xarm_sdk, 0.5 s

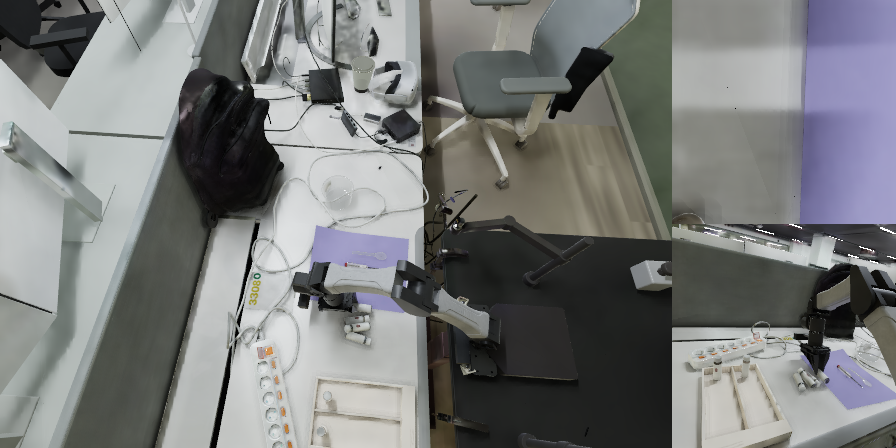R 367 -79 31, -25 3 -97, -9 -100 -1, 20. Camera 415 208 1155, 2 -45 -89, -100 -6 0
arm.set_servo_cartesian([366.7, -78.7, 31.2, -179.5, 14.4, -5.1])
arm.set_gripper_position(227)

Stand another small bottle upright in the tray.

arm.set_servo_cartesian([376.6, 1.0, 113.8, -185.2, -8.0, 4.3])
arm.set_gripper_position(0)
